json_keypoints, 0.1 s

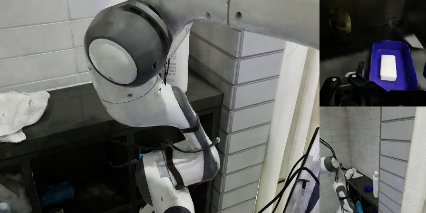R 454 -292 33, 49 -76 -42, -84 -54 1, 88. Camera 73 412 738, 43 -75 -51, -87 -50 0
{"arm": {"points": [395.8, -200.0, 83.5, 499.8, -262.4, 32.4, 409.1, -321.0, 33.4]}}

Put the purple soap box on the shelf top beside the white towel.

{"arm": {"points": [399.6, -203.1, 69.1, 503.4, -265.5, 17.7, 412.5, -323.7, 18.1]}}
